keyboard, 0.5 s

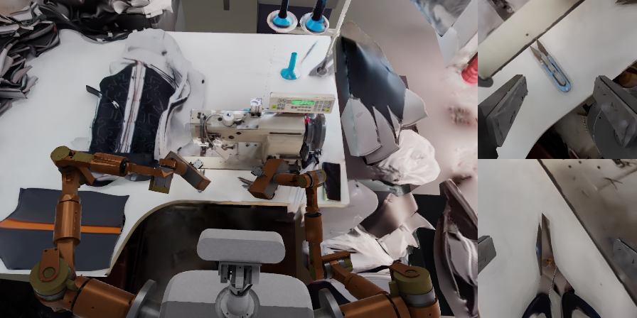R 72 1185 469, -56 76 34, 52 0 85, 84. L -135 1114 447, 21 95 25, 76 0 -65, 46. Camera 1235, 2 91 42, 100 -2 0

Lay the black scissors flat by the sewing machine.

R> a1 f19 s7 q5 x1
